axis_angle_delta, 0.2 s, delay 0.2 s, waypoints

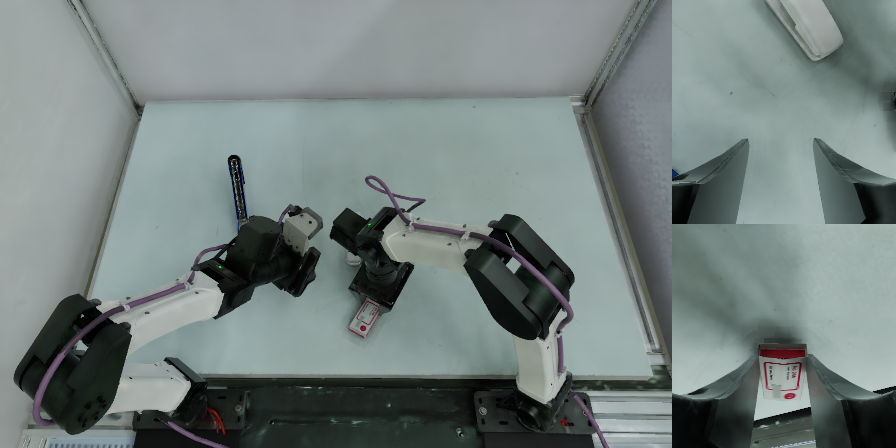R 203 -29 25, 6 -5 -100, -50 -87 1, 38. L 262 112 72, 56 -51 -65, -66 -75 2, 53. Camera -170 3 961, 51 4 -86, 2 -100 -4

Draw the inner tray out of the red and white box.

right position: 1.7 -5.4 -0.4; rotation: 0.04 -0.05 -1.00 23.3; gripper: 3.6
left position: -5.8 -9.1 -1.0; rotation: -0.48 -0.53 -0.70 10.5; gripper: 5.4
